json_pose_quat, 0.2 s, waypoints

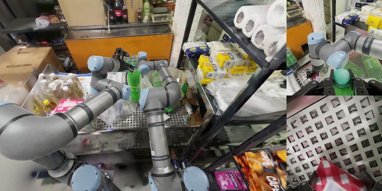R 822 48 13, -3 14 -99, -34 -93 -12, 88. L 620 59 366, 63 -53 -56, -64 -77 0, 31. Camera -120 -25 940, 65 2 -76, 1 -100 -2
{"right": {"position": [0.822, 0.048, 0.013], "rotation": [0.067, -0.982, 0.172, 0.029], "gripper": 0.088}, "left": {"position": [0.620, 0.059, 0.366], "rotation": [0.160, 0.831, -0.302, 0.439], "gripper": 0.031}}

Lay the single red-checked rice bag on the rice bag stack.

{"right": {"position": [0.824, 0.047, 0.038], "rotation": [0.070, -0.982, 0.173, 0.032]}, "left": {"gripper": 0.000}}
